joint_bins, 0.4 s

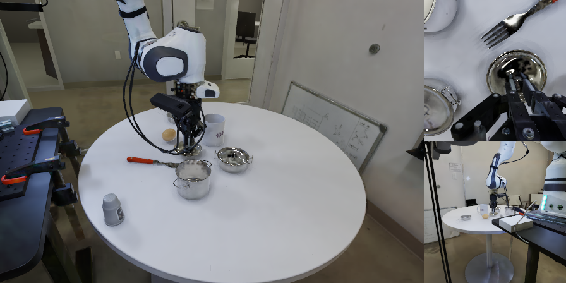R joints 0 45 1 -119 -5 164 -21, 552 30 48, -1 1 -100, -45 89 1, 16. Camera 333 -599 458, 37 77 -52, 91 -41 6

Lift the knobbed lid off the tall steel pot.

129 136 128 133 128 131 129 0
